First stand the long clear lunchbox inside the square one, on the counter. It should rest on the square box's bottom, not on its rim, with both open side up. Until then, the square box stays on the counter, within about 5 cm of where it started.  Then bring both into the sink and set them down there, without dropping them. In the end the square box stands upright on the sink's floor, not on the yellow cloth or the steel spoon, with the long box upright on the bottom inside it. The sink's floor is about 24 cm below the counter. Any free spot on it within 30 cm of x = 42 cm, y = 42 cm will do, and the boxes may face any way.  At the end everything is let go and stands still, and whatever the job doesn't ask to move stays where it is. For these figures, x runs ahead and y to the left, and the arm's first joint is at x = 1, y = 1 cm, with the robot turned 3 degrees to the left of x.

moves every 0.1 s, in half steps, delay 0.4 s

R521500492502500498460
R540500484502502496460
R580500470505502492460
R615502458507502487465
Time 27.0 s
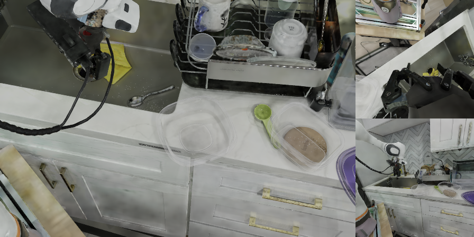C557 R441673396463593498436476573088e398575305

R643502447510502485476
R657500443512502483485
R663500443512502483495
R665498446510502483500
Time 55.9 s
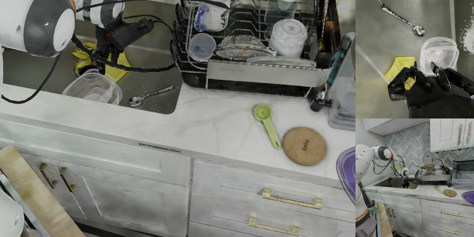C557 R444743454487597481442477422050e431608372

R499478488
R499488488
R499492488
R499492490
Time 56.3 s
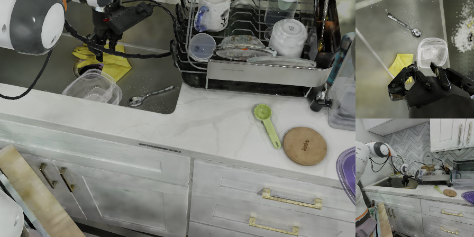C557 R444729455487597482442478422050e429601367

R499492490
R499492490
R499492492
R499494494
R498496496
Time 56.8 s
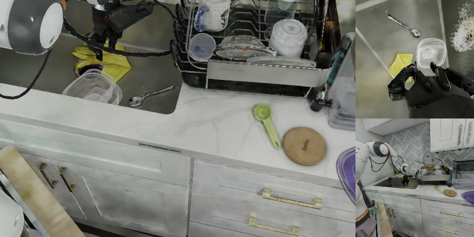C557 R444728454487597481442477422050e429601367

hold
hold
hold
hold
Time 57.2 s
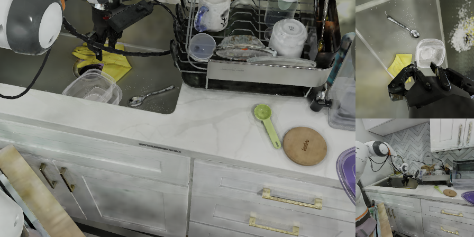C557 R444727453487597481442477422050e429600366

hold
hold
hold
hold
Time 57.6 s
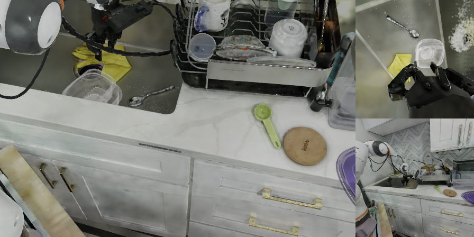C557 R444726453487597480442476422050e429600366

hold
hold
hold
hold
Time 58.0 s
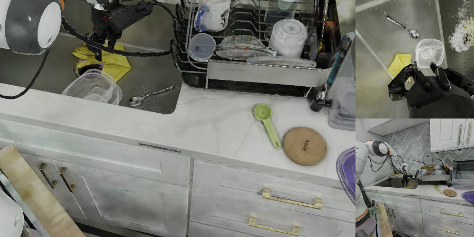C557 R444726453487597480442476422050e429600366

hold
hold
hold
hold
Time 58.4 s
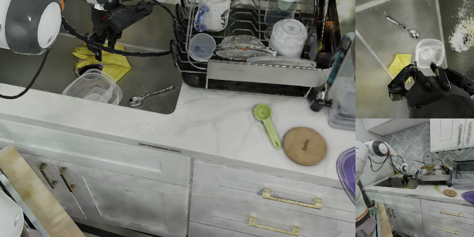C557 R444726453487597480442476422050e429600366

done
